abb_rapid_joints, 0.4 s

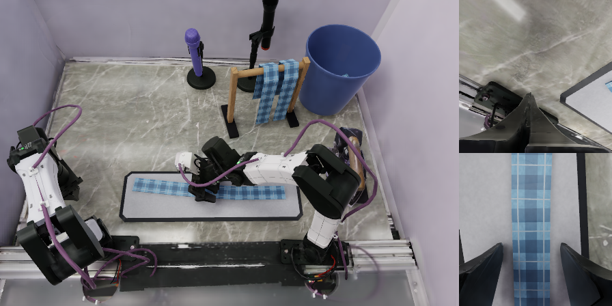R joints 54 101 51 -2 -24 -24, 188 45 28, 1 71 -71, 100 -4 -2, 70. L joints 33 61 44 -65 -2 -11, 125 388 92, 11 11 -99, 70 -72 0, 0. Camera -217 -6 980, 49 -4 -87, 1 -100 6
T_ROB_R: MoveAbsJ [54.1,101.0,50.7,-1.5,-24.0,-24.3], vmax, fine, tool0;
T_ROB_R: g_MoveTo 69.8;
T_ROB_L: MoveAbsJ [33.3,61.2,44.4,-64.7,-2.1,-10.7], vmax, fine, tool0;
T_ROB_L: g_MoveTo 0.0;

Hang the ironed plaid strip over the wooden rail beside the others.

T_ROB_R: MoveAbsJ [54.2,101.6,49.4,0.7,-23.7,-24.2], vmax, fine, tool0;
T_ROB_R: g_MoveTo 70.0;
